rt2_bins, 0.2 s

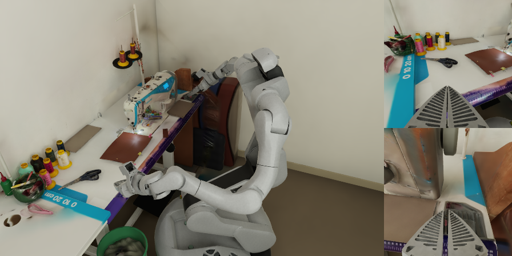R 23 -777 45, 66 -31 -68, -43 -90 0, 7. L 478 87 95, 52 -65 -56, -78 -63 0, 0. Base. Camera 307 1094 1057, -13 -81 -56, -99 16 0

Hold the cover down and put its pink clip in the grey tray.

0 125 122 128 128 128 127 255 128 128 128 128 128 128 255 128 128 128
